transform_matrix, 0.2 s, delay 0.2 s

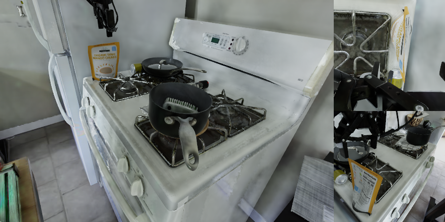R 518 419 227, 4 21 -98, 1 98 21, 84. Camera 227 -365 348, 54 65 -53, 79 -62 4
matrix: -0.999 0.011 0.044 0.518 0.020 0.977 0.214 0.419 -0.040 0.215 -0.976 0.227; gripper: 0.084

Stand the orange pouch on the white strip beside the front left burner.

matrix: -1.000 -0.006 0.006 0.513 -0.004 0.975 0.222 0.416 -0.007 0.222 -0.975 0.253
